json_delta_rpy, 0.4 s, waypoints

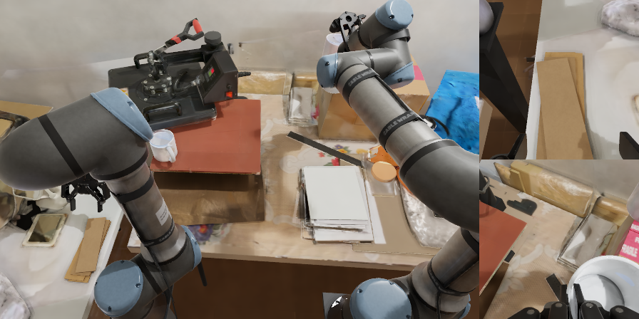R 668 -228 373, 48 25 -84, 48 -88 1, 9. L 265 541 75, -65 0 -76, 0 100 0, 87. Camera -202 1 968, 63 5 -78, 7 -100 0

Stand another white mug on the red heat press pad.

{"right": {"position": {"x": -71.2, "y": 152.8, "z": -43.3}, "rotation": {"roll": -0.2, "pitch": 0.8, "yaw": 17.3}, "grip": 0.00}}
